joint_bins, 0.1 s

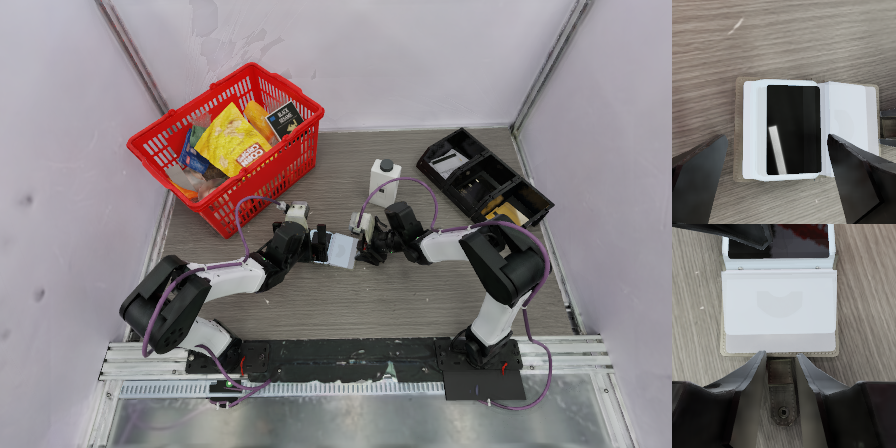R joints 33 101 40 18 -34 -29, 278 -28 19, 20 80 -56, 97 -24 1, 27. L joints -38 83 28 18 -15 -25, 295 108 45, 76 -28 -58, -20 -96 20, 87. Camera -171 10 952, 50 2 -86, -1 -100 -3

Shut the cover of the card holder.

128 128 128 128 128 128 81 128 131 127 132 127 128 255
